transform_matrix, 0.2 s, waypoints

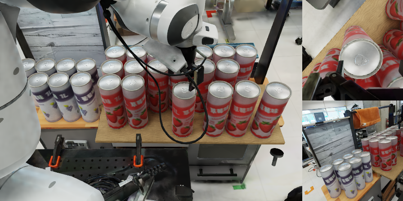R 484 -249 302, 1 1 -100, 71 70 1, 88. Camera -131 -209 908, 66 6 -75, 5 -100 -4
matrix: -0.703 0.711 0.007 0.484 0.711 0.703 0.011 -0.249 0.004 0.013 -1.000 0.302; gripper: 0.088

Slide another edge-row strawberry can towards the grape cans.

matrix: -0.720 0.694 -0.011 0.478 0.694 0.720 0.009 -0.259 0.014 -0.001 -1.000 0.284; gripper: 0.089
